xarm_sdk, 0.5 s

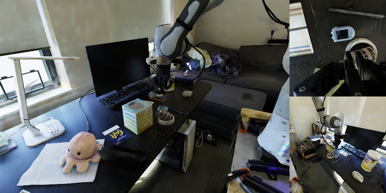R 525 -100 148, 2 -2 -100, -100 5 -2, 13. Camera 172 612 519, 50 -74 -44, -84 -54 -5
arm.set_servo_cartesian([524.6, -99.5, 148.0, -179.0, -1.0, -93.0])
arm.set_gripper_position(126)

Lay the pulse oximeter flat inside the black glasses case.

arm.set_servo_cartesian([534.7, -121.0, 90.6, -180.1, 0.2, -84.3])
arm.set_gripper_position(800)
